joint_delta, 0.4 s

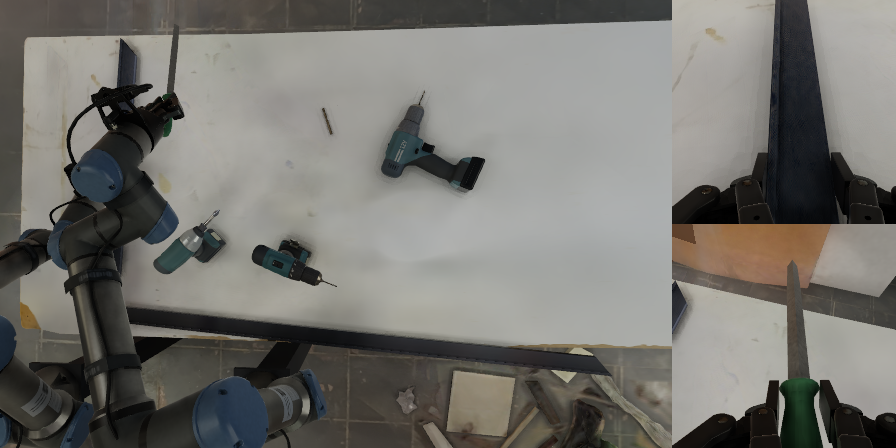R joints -64 -108 -91 -34 74 8, 751 -171 293, 64 -1 -77, 16 -98 14, 29. L joints -97 -134 -115 31 92 -2, 689 96 23, 79 -7 -60, -8 -100 0, 45. Camera 483 -608 1199, 0 8 -100, 0 -100 -8

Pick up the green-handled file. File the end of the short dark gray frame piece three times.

R458563456452449606471 L500500501491500501528
